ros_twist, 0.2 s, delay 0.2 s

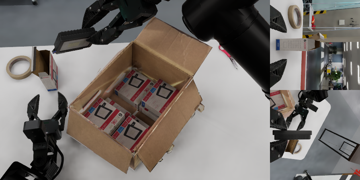R 555 36 392, 9 74 -67, 90 22 37, 22. L 602 221 60, 99 2 -12, 2 -100 0, 62. Camera 156 -13 838, 48 -7 -88, -14 -99 0

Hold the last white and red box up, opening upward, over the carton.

right_twist: {linear: {x: 0.000, y: 0.000, z: 0.000}, angular: {x: 0.00, y: 0.00, z: 0.00}}
right_gripper: {position: 0.005}
left_twist: {linear: {x: 0.107, y: 0.012, z: -0.011}, angular: {x: 0.00, y: 0.00, z: 0.00}}
left_gripper: {position: 0.062}
